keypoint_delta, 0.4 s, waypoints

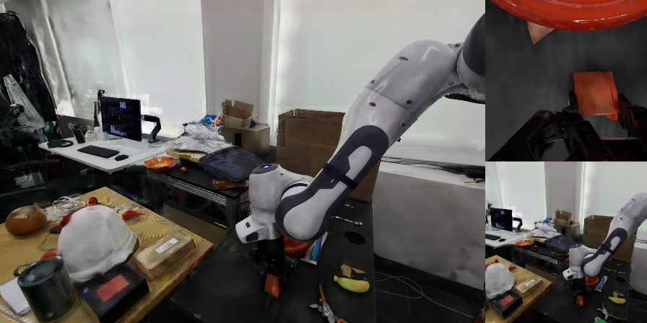R 95 540 442, 12 99 -7, 86 -14 -49, 41. Camera 564, 0 36 93, 100 -1 0

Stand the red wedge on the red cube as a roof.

R512389539532495475456506506
